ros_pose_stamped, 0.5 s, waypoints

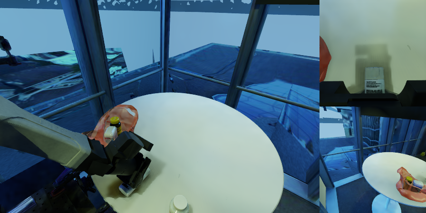R 362 -83 23, 64 4 -77, 7 -100 0, 40. Camera 151 -358 553, 65 54 -54, 65 -76 4
pose: {position: {x: 0.3623, y: -0.0829, z: 0.0226}, orientation: {x: -0.941, y: -0.032, z: -0.338, w: 0.009}}
gripper: {position: 0.0402}

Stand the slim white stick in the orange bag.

pose: {position: {x: 0.3613, y: -0.0841, z: 0.0194}, orientation: {x: -0.938, y: -0.039, z: -0.343, w: 0.013}}
gripper: {position: 0.0000}
